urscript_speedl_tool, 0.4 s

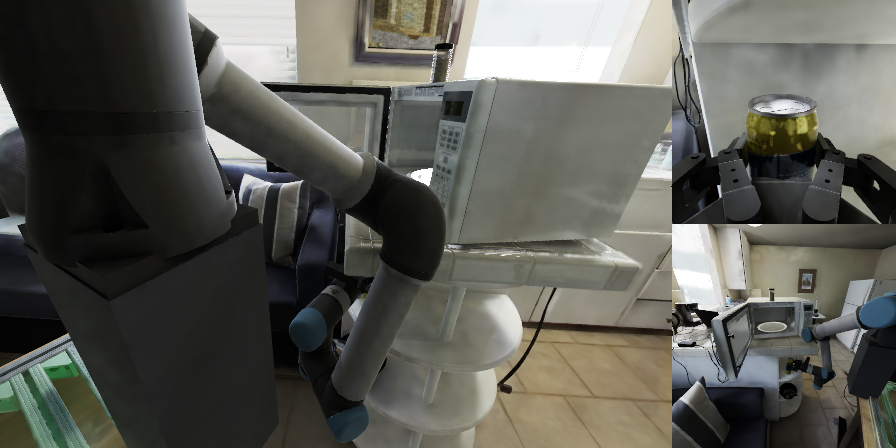R 100 456 665, 51 2 86, 86 7 -51, 53. Camera 857, 2 43 90, 100 -4 0

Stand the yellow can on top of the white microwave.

speedl(in_tool([0.050, -0.112, -0.052, 0.10, -0.24, 0.12]), a=5)
rq_move(214)
